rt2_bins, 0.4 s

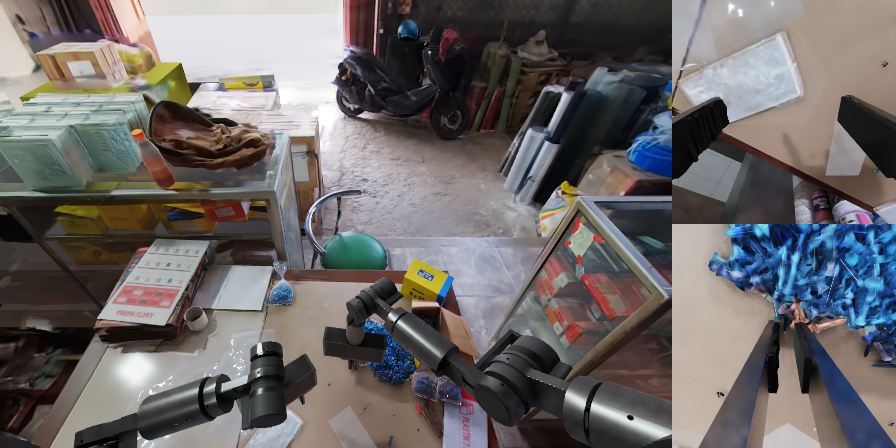R 467 -45 12, 1 0 -100, -15 -99 0, 11. L 316 127 110, 0 0 -100, 57 -82 0, 80. Base. Camera 58 0 965, 73 1 -68, 0 -100 -1

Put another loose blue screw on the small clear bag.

0 126 129 131 128 128 129 255 128 128 128 128 128 128 42 128 128 128
